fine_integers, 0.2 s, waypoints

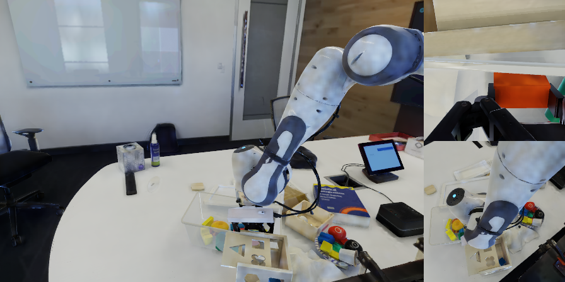R 466 251 43, -16 -14 -98, 50 84 -20, 59. Camera -141 615 676, 89 -29 -36, -30 -95 3
46619,25083,4290,-8147,-29003,2691,5892

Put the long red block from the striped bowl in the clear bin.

47277,24853,3458,-8214,-29146,2815,1935
